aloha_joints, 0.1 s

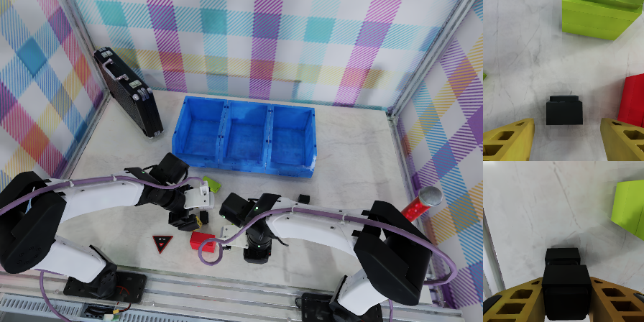R joints 62 91 53 -51 1 -28, 125 -77 45, 2 1 -100, 100 1 2, 31. L joints -31 83 38 -23 23 43, 210 99 45, 7 -51 -85, -98 -18 3, 56. Camera -128 -44 833, 57 4 -82, 10 -99 2
[-0.542, 1.445, 0.660, -0.407, 0.409, 0.753, 0.59, 1.084, 1.591, 0.927, -0.884, 0.013, -0.495, 0.33]

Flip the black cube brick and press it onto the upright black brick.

[-0.555, 1.467, 0.653, -0.355, 0.395, 0.736, 0.60, 1.088, 1.594, 0.928, -0.888, 0.014, -0.495, 0.25]
